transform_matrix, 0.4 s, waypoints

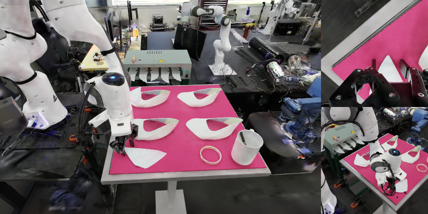R 403 -201 18, 1 -1 -100, 60 80 0, 52. Camera 531 -680 632, 2 78 -63, 100 -4 0
matrix: -0.800 0.600 0.006 0.403 0.600 0.800 -0.007 -0.201 -0.009 -0.002 -1.000 0.018; gripper: 0.052

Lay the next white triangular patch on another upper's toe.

matrix: -0.800 0.600 0.000 0.401 0.600 0.800 0.000 -0.200 0.000 0.000 -1.000 0.019; gripper: 0.012
